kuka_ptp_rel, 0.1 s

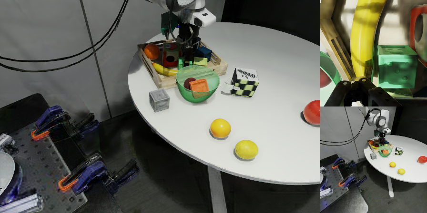R joints 20 57 -17 -81 20 135 39, 715 76 56, 0 0 -100, 69 73 0, 77. Camera 158 -384 511, 47 52 -71, 74 -67 1

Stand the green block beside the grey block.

GRIP(35.6)
